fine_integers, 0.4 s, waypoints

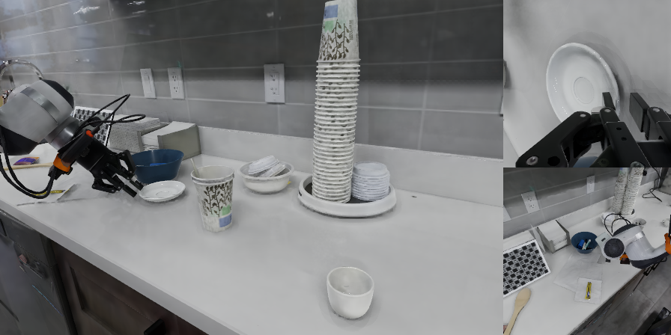R 576 168 29, 43 -51 -75, -51 55 -66, 23. Camera 138 -575 349, 74 59 -33, 60 -79 -5
57605,16775,2896,-9826,25557,-9849,2326

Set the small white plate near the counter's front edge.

58875,16499,2178,-9413,25537,-9764,2308
